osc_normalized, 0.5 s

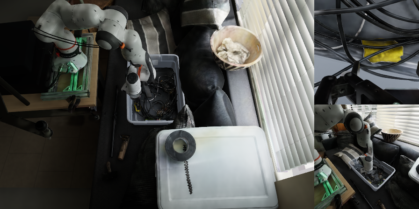R 362 -186 -258, -1 0 -100, 23 -97 -1, 87. Camera 472 -909 1149, 2 45 -89, 100 -6 0

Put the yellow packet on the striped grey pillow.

[-0.001, 0.003, -0.013, -0.001, 0.000, 0.005, -0.99]
